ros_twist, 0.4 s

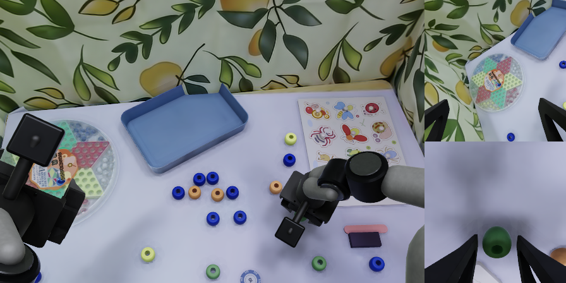R 315 -181 19, 0 1 -100, 65 76 1, 39. L 282 239 368, 80 -2 -59, -34 -83 -43, 89. Camera 12 48 827, 53 -7 -85, -13 -99 0

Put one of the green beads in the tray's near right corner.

right_twist: {linear: {x: 0.000, y: 0.002, z: -0.001}, angular: {x: -0.02, y: 0.00, z: 0.00}}
right_gripper: {position: 0.018}
left_twist: {linear: {x: 0.000, y: 0.000, z: 0.000}, angular: {x: 0.00, y: 0.00, z: 0.00}}
left_gripper: {position: 0.089}
